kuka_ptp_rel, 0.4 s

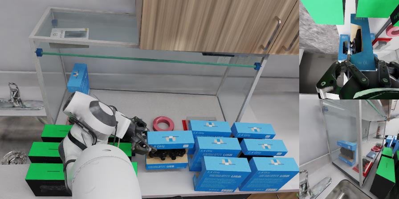R joints -143 41 126 -149 -88 98 118, 352 -331 207, -4 -78 -62, 100 -3 -2, 56. Camera -122 -204 923, 69 -14 -71, -10 -99 10

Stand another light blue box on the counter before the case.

PTP_REL {A1 1.46, A2 -0.23, A3 -4.81, A4 -0.43, A5 -1.71, A6 2.04, A7 2.81}
GRIP(16.2)
